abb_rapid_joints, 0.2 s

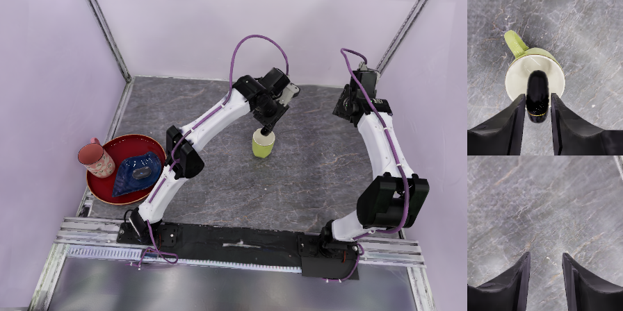R joints -1 87 80 -37 15 15, 406 -338 226, 71 -25 -66, -35 -94 -3, 30. L joints -47 136 147 -70 0 -1, 365 -87 185, 35 -39 -85, -72 -69 2, 22. Camera -191 6 919, 50 3 -87, 7 -100 1
T_ROB_R: MoveAbsJ [-1.3,86.5,80.5,-37.3,14.6,14.8], vmax, fine, tool0;
T_ROB_R: g_MoveTo 30.2;
T_ROB_L: MoveAbsJ [-47.2,135.7,146.8,-69.8,-0.1,-1.3], vmax, fine, tool0;
T_ROB_L: g_MoveTo 22.2;

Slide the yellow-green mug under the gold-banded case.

T_ROB_R: MoveAbsJ [-2.1,84.7,79.4,-35.8,13.5,14.1], vmax, fine, tool0;
T_ROB_R: g_MoveTo 30.4;
T_ROB_L: MoveAbsJ [-47.2,134.1,145.7,-69.6,-0.9,-0.6], vmax, fine, tool0;
T_ROB_L: g_MoveTo 0.0;
